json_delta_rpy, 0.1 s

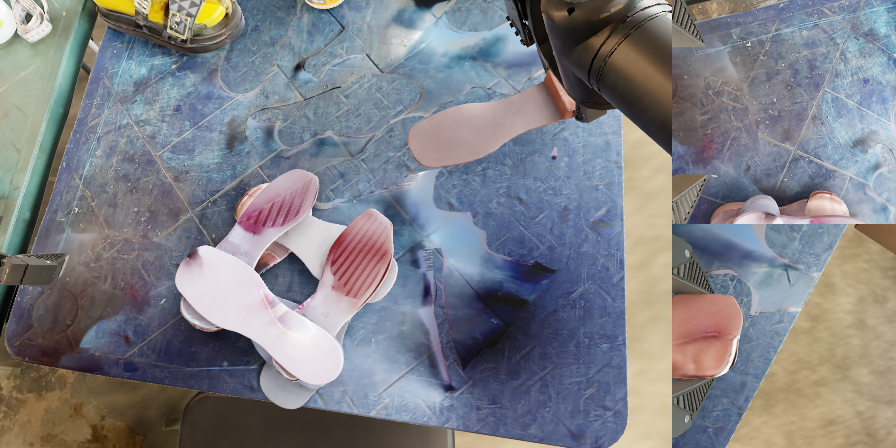R 556 -414 72, 9 -30 -95, -92 -39 3, 74. L 315 267 150, 28 -12 -95, -42 -91 -1, 108. Camera 158 -195 703, 31 14 -94, 4 -99 -14

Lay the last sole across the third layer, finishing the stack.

{"right": {"position": {"x": 0.0, "y": 0.5, "z": 1.0}, "rotation": {"roll": 0.0, "pitch": -0.1, "yaw": 0.2}, "grip": 0.30}}
